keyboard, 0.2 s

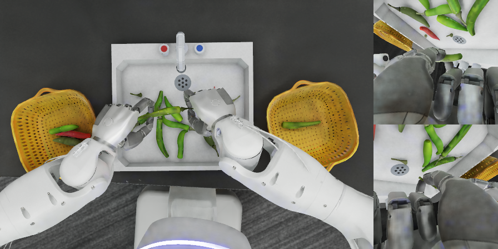R -1 753 28, -34 94 -2, 0 -1 -100, 2, tips -40 -89 189, -40 -96 188, -24 -75 101, -4 -76 95, 16 -83 86. L -94 739 11, 53 83 18, -11 -14 98, 7, tips -40 85 193, -40 99 192, -21 73 101, -1 75 98, 17 80 87. Camera 856, -1 100 -2, 100 1 0

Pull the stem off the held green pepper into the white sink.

R> d3
